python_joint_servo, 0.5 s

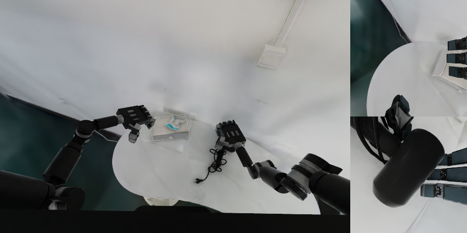R joints 131 -74 -128 12 27 -56 11, 604 -288 54, -2 1 -100, -90 44 2, 35, tips -109 -49 141, -121 -125 123, -88 -134 129, -52 -136 121. L joints -98 -91 75 -76 133 -44 -94, 562 213 185, -15 41 -90, 97 -13 -22, 114, tips -111 42 144, -160 173 125, -135 195 128, -108 214 120. Torso joints 198. Base. Camera 42 0 964, 64 0 -77, 1 -100 2
right.servo_j([2.281, -1.287, -2.240, 0.218, 0.472, -0.970, 0.190])
right.gripper.move(0.035)
right.move_thumb(-0.109, -0.049, 0.141)
right.move_index(-0.121, -0.125, 0.123)
right.move_middle(-0.088, -0.134, 0.129)
right.move_ring(-0.052, -0.136, 0.121)
left.servo_j([-1.714, -1.587, 1.307, -1.332, 2.329, -0.760, -1.643])
left.gripper.move(0.114)
left.move_thumb(-0.111, 0.042, 0.144)
left.move_index(-0.160, 0.173, 0.125)
left.move_middle(-0.135, 0.195, 0.128)
left.move_ring(-0.108, 0.214, 0.120)
torso.move(0.198)
base.move(0.000, 0.000, 0.000)

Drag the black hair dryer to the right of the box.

right.servo_j([2.281, -1.293, -2.256, 0.218, 0.500, -0.970, 0.185])
right.gripper.move(0.032)
right.move_middle(-0.088, -0.135, 0.128)
right.move_ring(-0.052, -0.136, 0.120)
left.servo_j([-1.714, -1.589, 1.307, -1.361, 2.354, -0.781, -1.675])
torso.move(0.192)
